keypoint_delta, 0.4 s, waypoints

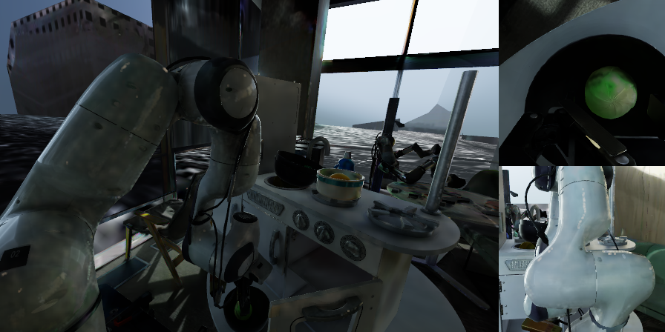R 0 611 550, 0 99 12, -16 -12 98, 74. Camera 687, 1 24 97, 100 -4 0

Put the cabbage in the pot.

R505549508502500511503497501
